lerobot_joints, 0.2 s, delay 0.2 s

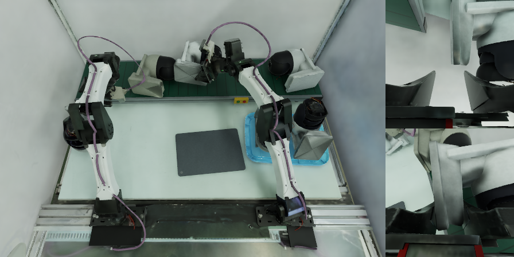R joints 18 143 135 -26 -48 -25, 560 3 165, 29 88 -38, 95 -32 -2, 42. L joints 3 132 126 -84 -42 76, 427 471 174, -4 66 -75, -96 -23 -15, 67. Camera -175 8 951, 51 2 -86, 1 -100 -2
{"right_j1.pos": 17.6, "right_j2.pos": 143.4, "right_j3.pos": 134.9, "right_j4.pos": -26.0, "right_j5.pos": -48.1, "right_j6.pos": -25.5, "right_grip.pos": 48, "left_j1.pos": 3.2, "left_j2.pos": 131.5, "left_j3.pos": 125.5, "left_j4.pos": -84.3, "left_j5.pos": -41.7, "left_j6.pos": 76.5, "left_grip.pos": 77}

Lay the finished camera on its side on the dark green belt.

{"right_j1.pos": 18.1, "right_j2.pos": 146.2, "right_j3.pos": 134.4, "right_j4.pos": -26.5, "right_j5.pos": -45.4, "right_j6.pos": -25.5, "right_grip.pos": 0, "left_j1.pos": 8.4, "left_j2.pos": 136.4, "left_j3.pos": 125.3, "left_j4.pos": -87.6, "left_j5.pos": -39.9, "left_j6.pos": 72.9, "left_grip.pos": 67}
